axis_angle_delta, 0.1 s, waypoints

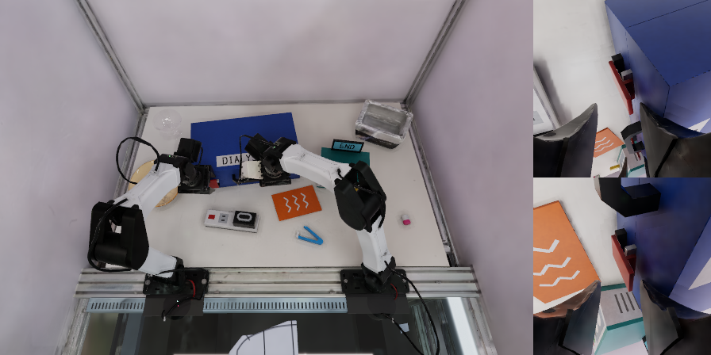R 340 -36 89, 33 2 -94, 94 11 33, 37. L 308 214 88, 32 -1 -95, 95 -4 32, 40. Camera -179 -3 962, 50 3 -86, 0 -100 -3

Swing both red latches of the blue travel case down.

right position: -0.5 0.4 -1.3; rotation: 0.83 -0.53 -0.14 1.0; gripper: 3.8
left position: -0.5 0.0 -1.3; rotation: 0.31 -0.64 0.70 0.6
